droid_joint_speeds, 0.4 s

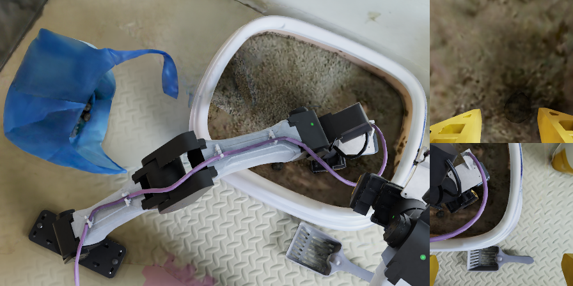R joints -13 78 98 -84 -6 -12, 278 -275 303, 45 1 -89, 0 -100 -1, 93. L joints -45 140 119 -44 2 15, 403 -177 30, 27 -31 -91, -86 -51 -8, 39. Camera 39 -65 1136, 24 11 -97, 41 -91 0

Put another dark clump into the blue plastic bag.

[0.00, 0.00, 0.00, 0.00, 0.00, 0.00, 0.00, 0.00, -0.01, -0.01, 0.02, 0.00, -0.01, 0.57]
